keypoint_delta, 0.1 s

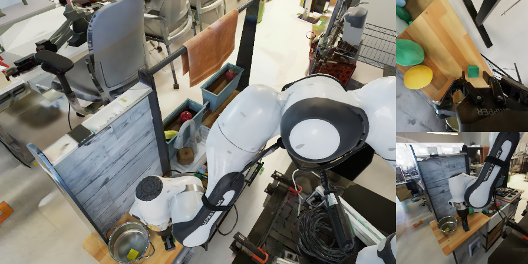R -102 902 329, 5 100 1, 35 0 -94, 54. Camera 933, 0 74 67, 100 0 0

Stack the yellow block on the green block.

R502489499500499496497499504
